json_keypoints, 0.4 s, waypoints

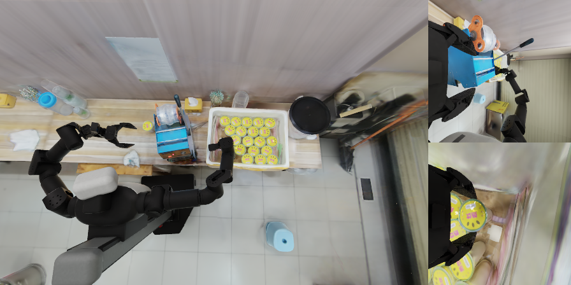R 333 -642 131, 3 -13 -99, 99 13 1, 92. L 372 -69 468, -10 -95 -31, -99 10 0, 92. Camera 90 -529 1456, 22 0 -98, -5 -100 -1
{"right": {"points": [329.9, -626.7, 249.5, 277.3, -649.8, 130.1, 388.5, -634.8, 131.0]}, "left": {"points": [383.6, 44.5, 504.8, 315.9, -63.2, 467.9, 427.6, -75.0, 468.2]}}

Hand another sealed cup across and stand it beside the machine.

{"right": {"points": [329.5, -629.4, 249.5, 288.6, -651.8, 130.4, 376.0, -639.3, 130.8]}, "left": {"points": [383.5, 44.6, 505.1, 315.8, -63.1, 468.2, 427.6, -74.9, 468.5]}}
